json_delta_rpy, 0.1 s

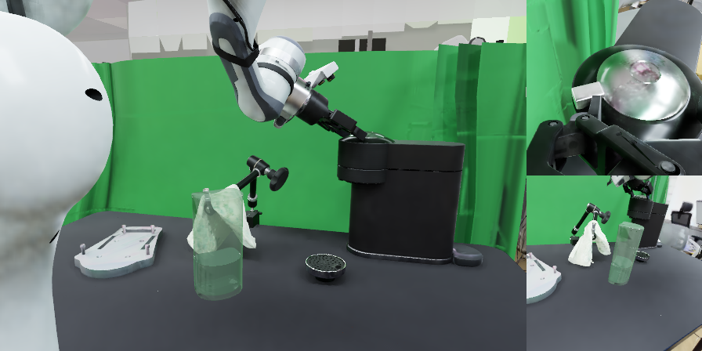R 779 -190 306, 41 -75 -52, -86 -50 6, 83. Camera -127 -261 388, 92 33 -20, 33 -94 0

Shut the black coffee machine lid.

{"arm": {"position": {"x": -0.1, "y": 0.1, "z": -0.6}, "grip": 0.99}}
